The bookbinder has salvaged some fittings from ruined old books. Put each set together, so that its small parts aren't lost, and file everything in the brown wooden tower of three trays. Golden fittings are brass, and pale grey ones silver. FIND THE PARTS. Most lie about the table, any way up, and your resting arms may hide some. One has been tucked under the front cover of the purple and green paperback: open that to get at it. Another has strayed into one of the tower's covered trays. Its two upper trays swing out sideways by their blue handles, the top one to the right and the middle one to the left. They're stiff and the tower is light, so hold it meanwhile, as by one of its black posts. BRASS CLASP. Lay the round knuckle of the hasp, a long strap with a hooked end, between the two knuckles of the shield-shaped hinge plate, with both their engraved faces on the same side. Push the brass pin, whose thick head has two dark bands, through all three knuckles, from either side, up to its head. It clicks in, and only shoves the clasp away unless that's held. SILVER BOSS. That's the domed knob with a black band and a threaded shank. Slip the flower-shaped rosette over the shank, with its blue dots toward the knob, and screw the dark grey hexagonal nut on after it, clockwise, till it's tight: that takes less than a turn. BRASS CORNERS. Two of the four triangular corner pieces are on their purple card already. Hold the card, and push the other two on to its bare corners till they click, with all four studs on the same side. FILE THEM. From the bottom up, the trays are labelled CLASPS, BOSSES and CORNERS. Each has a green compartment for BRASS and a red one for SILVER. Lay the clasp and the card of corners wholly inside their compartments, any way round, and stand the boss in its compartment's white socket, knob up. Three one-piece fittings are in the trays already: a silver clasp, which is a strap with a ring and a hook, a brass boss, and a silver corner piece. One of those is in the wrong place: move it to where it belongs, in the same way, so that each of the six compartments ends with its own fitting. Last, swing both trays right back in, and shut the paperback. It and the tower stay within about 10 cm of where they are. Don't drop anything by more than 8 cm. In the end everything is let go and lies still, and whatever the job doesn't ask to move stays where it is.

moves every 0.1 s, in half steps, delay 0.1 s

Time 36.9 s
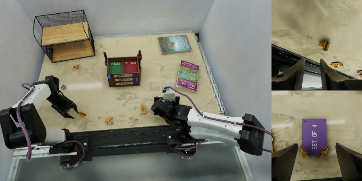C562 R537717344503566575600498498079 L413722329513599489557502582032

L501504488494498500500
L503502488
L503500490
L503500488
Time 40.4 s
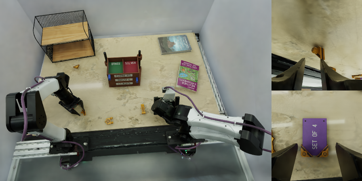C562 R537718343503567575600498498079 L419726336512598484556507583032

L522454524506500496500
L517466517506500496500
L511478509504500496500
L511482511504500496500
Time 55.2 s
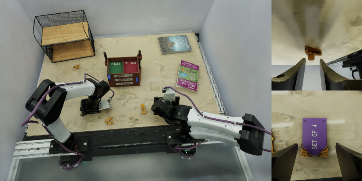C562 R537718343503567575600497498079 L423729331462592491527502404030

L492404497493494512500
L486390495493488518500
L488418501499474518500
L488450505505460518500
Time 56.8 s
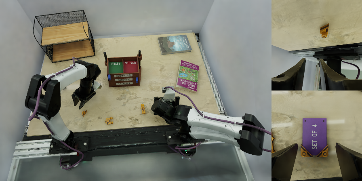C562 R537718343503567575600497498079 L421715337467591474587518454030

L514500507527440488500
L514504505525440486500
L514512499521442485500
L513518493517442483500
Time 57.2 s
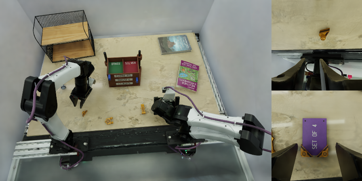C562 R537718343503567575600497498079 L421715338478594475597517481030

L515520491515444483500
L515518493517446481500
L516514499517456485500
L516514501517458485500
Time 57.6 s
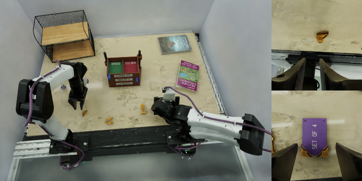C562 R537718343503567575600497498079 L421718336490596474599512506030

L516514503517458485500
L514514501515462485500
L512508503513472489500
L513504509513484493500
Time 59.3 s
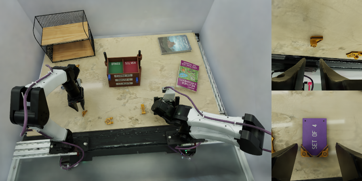C562 R536718343503566575600497499079 L423720337502598481596504528030

R494526524 L509530493
R493528520 L508532497500496500500
R487524517504498506500 L506530504
R485520515503498508500 L504532504
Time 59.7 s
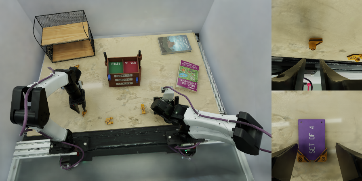C562 R538723345506567574600494497079 L424723336502598481596504529030

R485514513504498506500 L502526504
R487512511504500506500 L502526502
R487512509504500506500 L500524502
R492514505502500506500 L500526500
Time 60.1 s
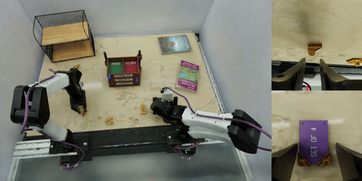C562 R537725346505567574600495498079 L424726336502598483595503530030

R494514506 L500524500
R494512506502500506500 L500524500
R494508506502500506500 L500518500
R494504506 L500514500
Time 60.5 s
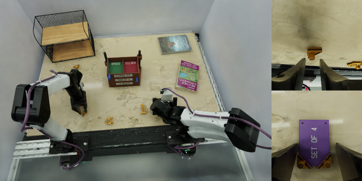C562 R536727347505566575600495498079 L424728336502598483595503530030

R496504504 L500510498
R498504504 L500508496
R498504502 L500508496494498500500
L500508496494498500500
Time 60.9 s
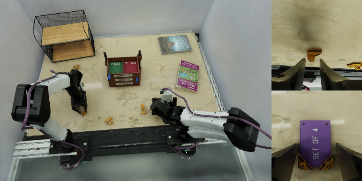C562 R536727347504566575600497497079 L424729337502598483595503530030

L500508496
L500504498
hold
hold
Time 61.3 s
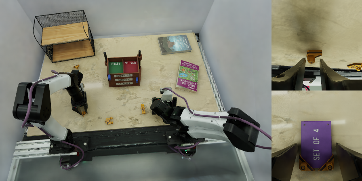C562 R535727347503566575600498498079 L424730336503598480595504531030

hold
R502502498500500498460 L498500502500500500471
R502502498500500498460 L498500502500500500471
R504502498500500498460 L498500502500500500481
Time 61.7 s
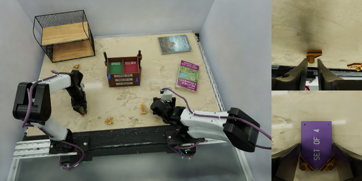C562 R535727347503566575600498498060 L424730336503598480595503531011

R504502498498500498460 L498500502500500500491
R504502498498500498460 L498498502500500500491
R504502498498500498460 L500498502500500500491
R494480498498494498490 L510478503500498500491
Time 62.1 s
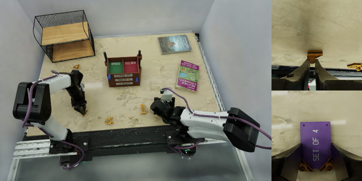C562 R535727347503566575600498498060 L424730336503598480595504531011

R486460495500490498490 L520456503500494500491
R466454494500478498490 L548454507500482500491
R446450496502470502490 L574456509502474500491
R434452501504468506490 L582466508502470500491
R426456503505466508490 L588470506502462500491
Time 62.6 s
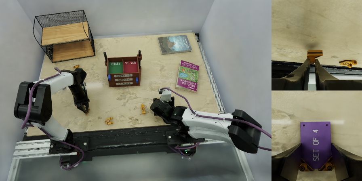C562 R533725345498568573599494508060 L432726336503598479593505537011

R415456504507462511490 L589472511504458500491
R409454505509462513490 L589476513504456500491
R401452507509460515490 L595478515504456498491
R395450508511460519490 L599478519504454498491
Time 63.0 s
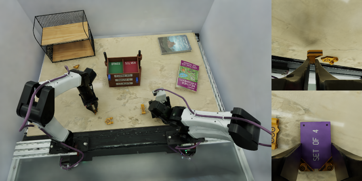C562 R527725342488570570596491525060 L444725336505598480586506551011

R393450510511460521490 L597482523504456498491
R389450508511458521490 L599484523504454498491
R383450508510456523490 L601488521502454498490
R385448508510458523490 L593488521502456498490
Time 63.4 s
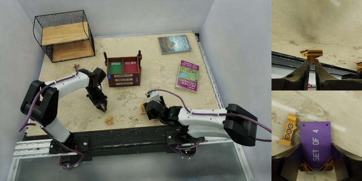C562 R518726341476571566590491542060 L457723338508598482575506566011

R373446507510456525490 L585488522502466498490
R367444504510456525490 L571488521504472498490
R369444505510458525490 L557488520504480498490
R377444503510464527490 L539490515504486498490
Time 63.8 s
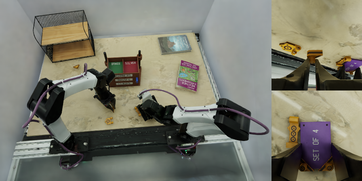C562 R507726339464572560580492559060 L467723339510598483566506575011

R389444504510470527490 L523490512504492498490
R397444505510476525490 L515492511504494498490
R405444505508480525490 L513490509
R413444508508484525490 L511492509
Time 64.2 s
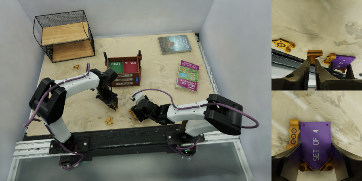C562 R499726338456571555573493568060 L468723340510598483563507578011

R419446508508486525490 L511492509
R423446508508488525490 L511492509
R423448506508488525490 L508494507
R423446506508488525490 L504496504
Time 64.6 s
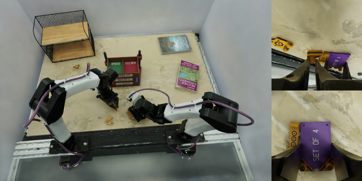C562 R496726338453571553570494571060 L470722341511598485563505578011

R427446507508488525490
R433446509508492523490
R439446510508494523490
R441446510508496523490
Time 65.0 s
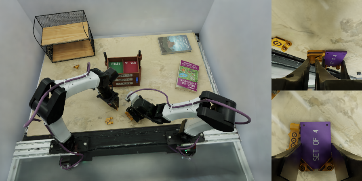C562 R493726337451571551568494573060 L470722341511598485562505578011

R443446510508496523490
R445448510506496523490
R451452510507496521490
R467468508505498514490
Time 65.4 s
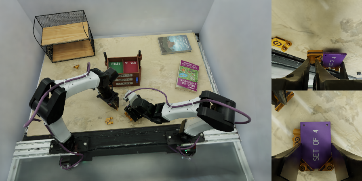C562 R488721338446566552567497574060 L470722341511598485562505578012

R486486501502498506490
R498496498
hold
hold
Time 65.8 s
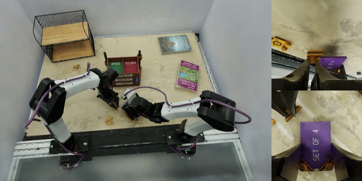C562 R486719338444564552567498574060 L470722341511598485562505578012

hold
L506500498
L512502497498500498490
L516504495
L518504495498498496490
L520506495
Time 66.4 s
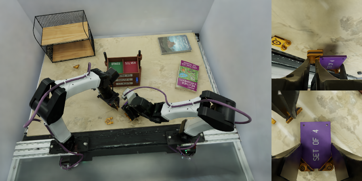C562 R486719338444564552567498574060 L471722340511598485563504578012

L522508496496496496490
L518508495496496496490
L514508495496496498490
L510506497
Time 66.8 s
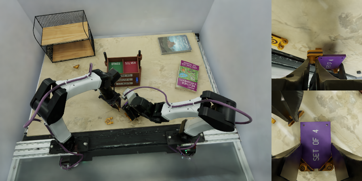C562 R486719338444564552567498575060 L473722340512598486562503578012

L508506497
L506506496
L506506496
L504506496
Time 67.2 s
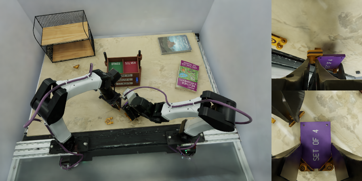C562 R486719338444565552567498575060 L473722340512598486562504579012

L504504496
hold
hold
hold
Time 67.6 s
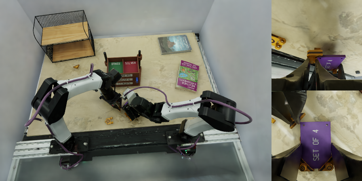C562 R486719338444565552567498575060 L474723340513598485561504579012

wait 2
L503502508502500496490
L511500515506500494490
L509500515506500494490
L505500510504500496490
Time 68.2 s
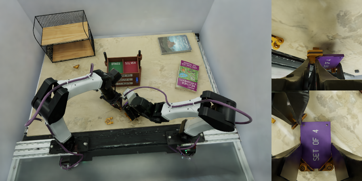C562 R486719338444565552567498575060 L475723341515598486561501579012

L502500506
L500500504
R494496500500500504490 L516500501
R488492499502498506490 L530500498498500500490
R482488499501498510490 L542498503500500498490
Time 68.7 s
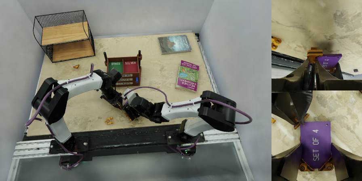C562 R486719338444565552567498575060 L477723341515598486561502579012

R478484498501498512490 L546492507500500494490
R474480500501498514490 L536490505500498494490
R472478500501498516490 L532490504503498492490
R470476500501496516490 L531490510503498490490
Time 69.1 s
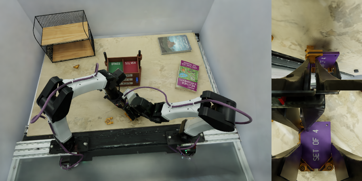C562 R487720338445565552567497575060 L480723341514598485562503579012

R470476500501498516490 L529488510505500490490
R468476500501498516490 L529488510505500490490
R474480500501498514490 L524490508505500492490
R478484502501498512490 L518492507502500494490
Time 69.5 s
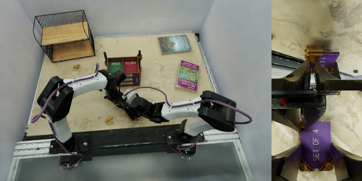C562 R487720338445565552567497575060 L480723341514598485561503579012

R484486503501500510490 L514494505502500498490
R488490503501500508490 L508494503
R494494504502502506490 L504496500502500502490
R494496504 L500498500
R494496504
R494496504 L502496500
R494496502 L502496502
R492496499 L502496502
R492496501 L504496502
R494496502 L504496502
R494496502 L504496502
R494496502 L502496502
R494494502 L502496502
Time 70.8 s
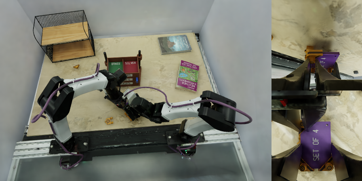C562 R487720338445565552567497575060 L480724341513598485561504579012

R494494502 L502496502
R494494502 L502496502
R494494502 L502496500
R494496502
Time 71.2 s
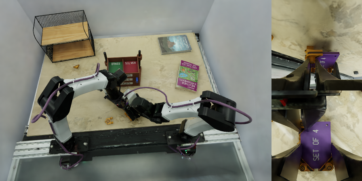C562 R487720338444565552567498575060 L480723341513598485561504579012

R494496500
R494496500 L498496500
R496496502 L494494500
R496496502 L494494500500500500514
R496496502 L494494500500500500514
R496496502 L496496500498500500513
R504502502 L494498500
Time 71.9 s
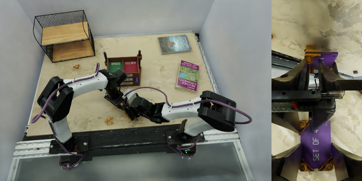C562 R486719338442563552566499575060 L480723341513598486561503579024

R506504500 L494500500
R506504500 L492500499
R504504498 L494500500
R506504500 L477482512
R506504500 L462462525
R495504488500488494490 L456436529500502502500
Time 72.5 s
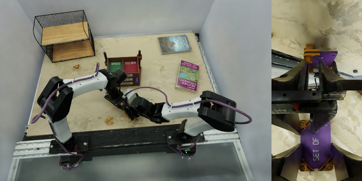C562 R485718338441562552567500575060 L479722342513598485561504579024

R486508471499476490490 L456416531504502502500
R485512465499470488490 L470420520506506502500
R479514460499464488490 L458444529512508507500
R479516458499462486490 L435476535513510515500
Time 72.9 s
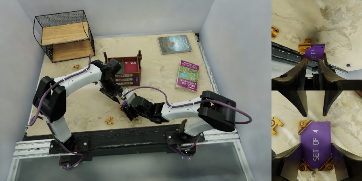C562 R482716336437560548561501579060 L476710348515598488560500580024

R477520456499460486490 L416498548514510523500
R483518463499466488490 L429500545515508519500
R483516461499466488490 L432498551519510519500
R481516459501464488490 L432500553520512522500
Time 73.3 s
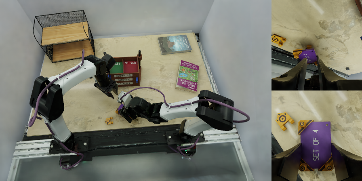C562 R479717332432561539551501586060 L466709355508599493561500579024

R475514456501460488490 L423498563522512524500
R483516463501466488490 L438498552519510519500
R483516461501464488490 L434500557520510522500
R481516457501462490490 L432502559524512524500
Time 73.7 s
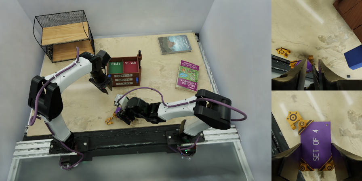C562 R475717328428562531540500592060 L457709362501600501564499577024

R477516454501458490490 L431502565526514524500
R485516461501466490490 L424500575532514526500
R494516471501476490490 L420498582538514531500
R502516478501484490490 L431498573536514529500
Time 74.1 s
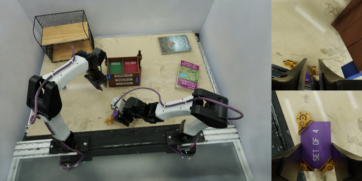C562 R471717324425562522528500596060 L448709369492599511568498573024

R503516482499486490490 L427498573538514531500
R505516484499488490490 L421498572538514533500
R505516486499488490490 L425498563534510531500
R507518488499492490490 L423498571536510531500
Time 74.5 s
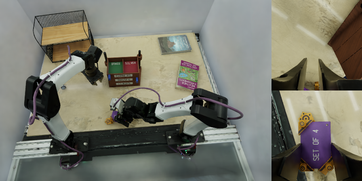C562 R471716323424562520525499597060 L440709378482595526573495568024

R511518489499494490490 L420500574540512533500
R511516491499496492490 L429498567536512531500
R508510495 L425502573538510533500
R504504498 L424502579542512533500
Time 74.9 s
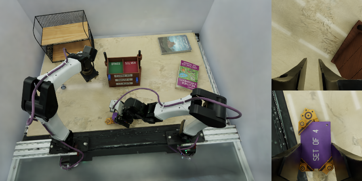C562 R472719321426565517522499598060 L431710386474589538577495564024

L431502573540510531500
L426506575542510531500
L428504583544510531500
L434504579542508529500
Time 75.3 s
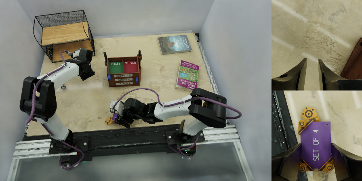C562 R472719321426565517522499598060 L422714393468579551581496558024

L430508581544508531500
L434514579544508531500
L436524574540506531500
L450520557528504524500
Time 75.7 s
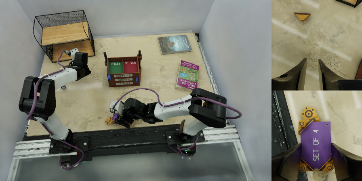C562 R472719321426565517522499598060 L414716402463566565585496553024

L456510553529502520500
L460502547527502518500
L461506541525502518500
L462516531521500518500
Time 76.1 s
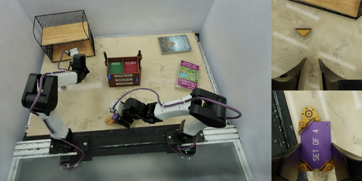C562 R472719321426565517522499598060 L410718408461557572587496550024

L468514524517500515500
L472510522517500513500
L472506520515498511500
L473508518515498511500
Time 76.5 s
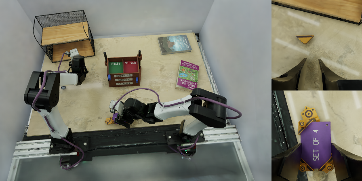C562 R472719321426565517522499598060 L408719411460552576588498548024

L473512516513498509500
L477512510511498509500
L481510507508498507500
L486506503508498505500
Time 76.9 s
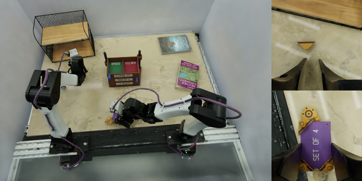C562 R472719321426565517522499598060 L406720413459548578588499548024

L488506501506498504500
L488508501506498504500
L488510499504498504500
L490510499
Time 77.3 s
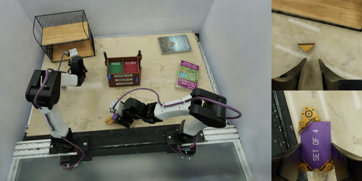C562 R472719321426565517522499598060 L405720413459547578588499547024

L492504499
L496496502
L496494502
L498496502
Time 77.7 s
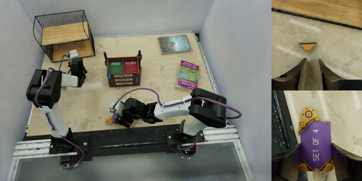C562 R472719321426565517522499598060 L404721413458545579588499547024

hold
hold
hold
hold
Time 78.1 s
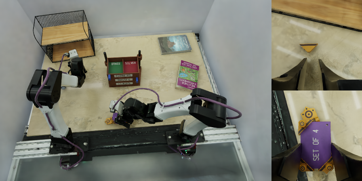C562 R472719321426565517522499598060 L404720413457545579588499548024

hold
L496512502498498498500
L490524503
L485532507500496498500
L483532511502494498500
L487520517504496498500
L490508523506498498500
